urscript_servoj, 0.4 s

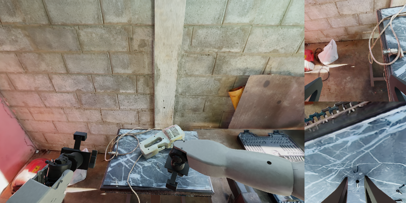R joints -60 -34 89 94 36 2 76, 546 -49 14, 14 -5 -99, 38 92 1, 22. L joints -7 41 -2 -118 48 54 -26, 560 366 139, 76 8 -64, -3 -99 -17, 89. Torso joints -59. Base. Camera 154 60 708, 82 1 -58, 1 -100 -1
servoj([-1.0511, -0.5936, 1.5456, 1.6479, 0.6314, 0.0372, 1.3261]) # right
rq_move(191) # right
servoj([-0.1254, 0.7076, -0.0343, -2.0627, 0.8455, 0.9440, -0.4530]) # left
rq_move(2) # left
set_torso([-0.059])
set_base([0.000, 0.000, 0.0000])

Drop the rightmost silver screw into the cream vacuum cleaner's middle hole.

servoj([-1.0499, -0.5936, 1.5469, 1.6491, 0.6324, 0.0353, 1.3354]) # right
rq_move(213) # right
set_base([0.000, 0.000, -0.0003])
